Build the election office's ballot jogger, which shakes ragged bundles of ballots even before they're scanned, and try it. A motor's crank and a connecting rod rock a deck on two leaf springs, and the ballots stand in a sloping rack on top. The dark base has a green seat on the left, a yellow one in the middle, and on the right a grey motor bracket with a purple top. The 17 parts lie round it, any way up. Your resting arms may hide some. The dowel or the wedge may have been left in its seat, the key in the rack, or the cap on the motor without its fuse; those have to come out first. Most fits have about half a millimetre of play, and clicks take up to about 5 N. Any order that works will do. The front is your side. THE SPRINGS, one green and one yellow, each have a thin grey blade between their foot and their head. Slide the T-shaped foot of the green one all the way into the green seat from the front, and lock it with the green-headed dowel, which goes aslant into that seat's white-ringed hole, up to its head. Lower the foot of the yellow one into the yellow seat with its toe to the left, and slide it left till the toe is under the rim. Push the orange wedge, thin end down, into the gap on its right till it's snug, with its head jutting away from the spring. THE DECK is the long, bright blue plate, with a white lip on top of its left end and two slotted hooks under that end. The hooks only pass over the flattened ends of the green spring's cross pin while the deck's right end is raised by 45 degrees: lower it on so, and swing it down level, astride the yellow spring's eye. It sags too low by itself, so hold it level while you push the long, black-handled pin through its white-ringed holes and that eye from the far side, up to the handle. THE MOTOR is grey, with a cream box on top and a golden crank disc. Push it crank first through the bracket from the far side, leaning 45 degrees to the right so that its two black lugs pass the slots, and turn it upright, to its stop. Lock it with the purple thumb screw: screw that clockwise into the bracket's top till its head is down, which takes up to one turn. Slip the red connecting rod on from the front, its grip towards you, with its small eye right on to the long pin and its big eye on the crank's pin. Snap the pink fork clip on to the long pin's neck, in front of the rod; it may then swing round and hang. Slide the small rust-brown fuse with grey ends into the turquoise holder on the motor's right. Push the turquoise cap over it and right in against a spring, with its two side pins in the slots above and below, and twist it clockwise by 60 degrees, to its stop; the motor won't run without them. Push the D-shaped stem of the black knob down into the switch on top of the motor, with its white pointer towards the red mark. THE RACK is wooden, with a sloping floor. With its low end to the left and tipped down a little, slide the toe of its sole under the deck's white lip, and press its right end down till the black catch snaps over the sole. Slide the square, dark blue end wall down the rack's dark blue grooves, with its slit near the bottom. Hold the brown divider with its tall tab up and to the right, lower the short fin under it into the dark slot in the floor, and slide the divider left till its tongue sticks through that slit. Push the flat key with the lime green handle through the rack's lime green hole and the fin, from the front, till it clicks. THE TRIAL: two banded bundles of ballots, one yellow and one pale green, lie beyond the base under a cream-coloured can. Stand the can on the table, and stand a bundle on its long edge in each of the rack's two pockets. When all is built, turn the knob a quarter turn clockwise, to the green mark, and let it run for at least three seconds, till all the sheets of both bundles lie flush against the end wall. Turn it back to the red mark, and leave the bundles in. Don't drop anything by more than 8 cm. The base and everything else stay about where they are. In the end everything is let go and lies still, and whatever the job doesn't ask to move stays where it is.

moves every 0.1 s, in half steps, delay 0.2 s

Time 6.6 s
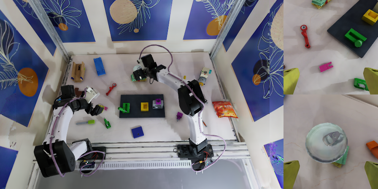C560 R495709415468573560587499549093 L433701355554570547566499425093

R484502515506498507500
R486498515506498507500
R485498513506498507500
R485498513506498507500
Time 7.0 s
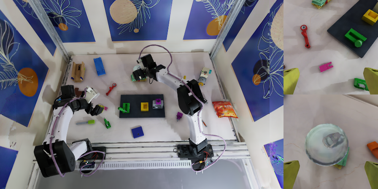C560 R494710415468573560587499549093 L433701355554570547566499425093

R488498512506498505500
R489496508505498504500
R494496504
R496498500
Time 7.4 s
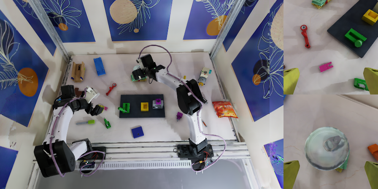C560 R493710417467571562587499549093 L433701355554570547566499425093

hold
hold
hold
hold
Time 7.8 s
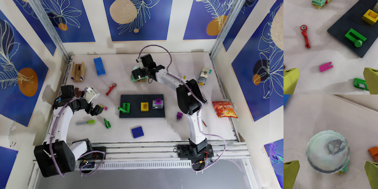C560 R492709417465570562587500549093 L433701355554570547566499425093

R498504499
R496506500
R490512506
R488514512
R486516515
R488516516
R491516520
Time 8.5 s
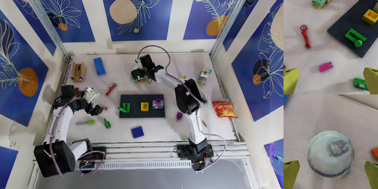C560 R491712418465571561587499550093 L433701355554570547566499425093

R493512519
R496508518
R497506516
R499506517
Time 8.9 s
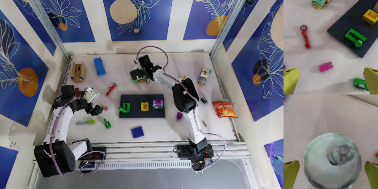C560 R489715420465571561587499550093 L433701355554570547566499425093

R499504515
R502504514
R502504514
R503502512
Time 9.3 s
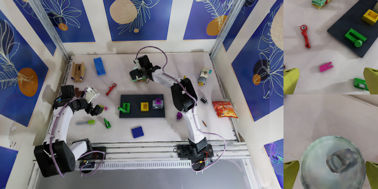C560 R488717421465571561587499550093 L433701355554570547566499425093

R505502513
R506500510
R506498510
R506496510
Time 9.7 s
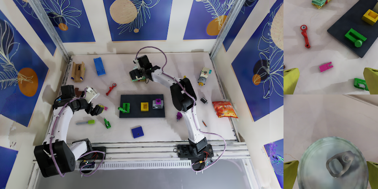C560 R487717422465571561587500550093 L433701355554570547566499425093

R506498510
R507498508
R506500505
R504500502
hold
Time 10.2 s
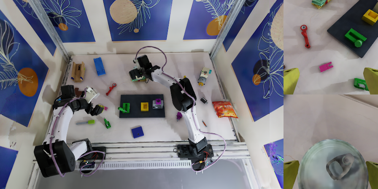C560 R487717423465571562587499550093 L433701355554570547566499425093

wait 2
R502500501500500500460
R502500501500500500460
R502500501500500500460
R502500501500500500460
R502500501500500500460
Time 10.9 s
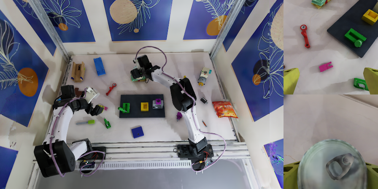C560 R487717423465571562587499550071 L433701355554570547566499425093

R502500501500500500460
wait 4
R504496497498502499490
R505492494495502497490
R517476497495506497490
R527460499495508497490
R555442511496518498490
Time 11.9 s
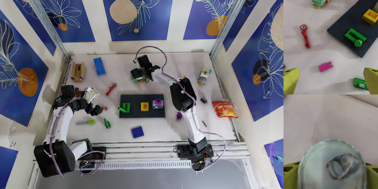C560 R487717423465571561586499550071 L433701355554570547567499425093

R576426521500528500490
R588416529504532502490
R594406531507536503490
R594396531512536503490
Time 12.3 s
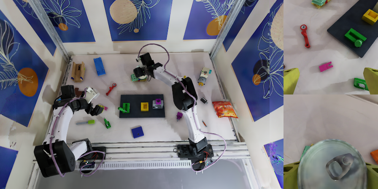C560 R494717424470575559589500546071 L433701355554570547567499425093

R593394529515532505490
R593390529519530507490
R585386527521526508490
R587398522521524508490
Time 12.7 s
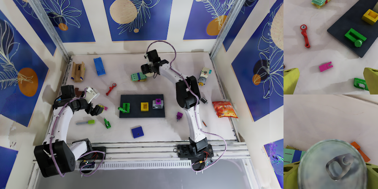C560 R508717430480577561594499533071 L433701355554570547567499425093

R586418514521522508490
R585434512519520507490
R584440515520518505490
R583436522522518506490
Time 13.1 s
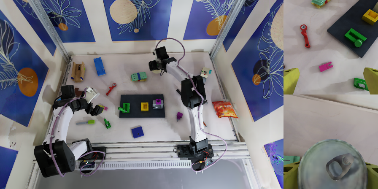C560 R523714433486576563597498524071 L433701355554570547567499425093

R580432523524516505490
R551420518526510506490
R550418520526510506490
R554418521526510506490
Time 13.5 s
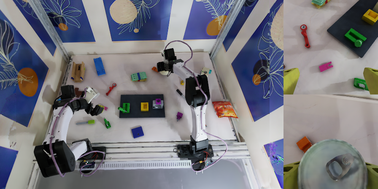C560 R538720435493578563599498514071 L433701355554570547567499425093

R567422523527510504490
R549420519525508503490
R558428519525510503490
R554432521525510503490
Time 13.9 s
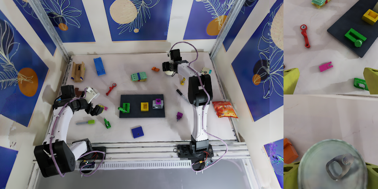C560 R548723436496577564600498509071 L433701355554570547567499425093

R556440522526510501490
R542450518523506502490
R532458517521506501490
R517466515520502501490
